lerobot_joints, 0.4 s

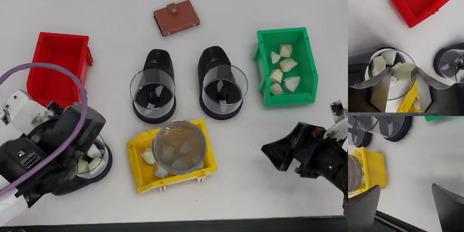R joints 3 39 20 -19 -24 25, 218 -212 105, 70 44 -56, 6 -82 -56, 85. L joints -38 63 47 -49 -39 -81, 242 219 143, 63 30 -71, 67 -67 32, 41. Camera -1 13 868, 36 0 -93, -1 -100 0
{"right_j1.pos": 3.1, "right_j2.pos": 38.9, "right_j3.pos": 19.6, "right_j4.pos": -19.4, "right_j5.pos": -23.8, "right_j6.pos": 25.3, "right_grip.pos": 100, "left_j1.pos": -38.4, "left_j2.pos": 62.9, "left_j3.pos": 47.4, "left_j4.pos": -48.7, "left_j5.pos": -38.6, "left_j6.pos": -81.3, "left_grip.pos": 48}

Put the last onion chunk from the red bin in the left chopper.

{"right_j1.pos": 3.1, "right_j2.pos": 38.9, "right_j3.pos": 19.6, "right_j4.pos": -19.4, "right_j5.pos": -23.8, "right_j6.pos": 25.3, "right_grip.pos": 100, "left_j1.pos": -38.0, "left_j2.pos": 70.3, "left_j3.pos": 47.9, "left_j4.pos": -48.3, "left_j5.pos": -38.2, "left_j6.pos": -81.1, "left_grip.pos": 43}
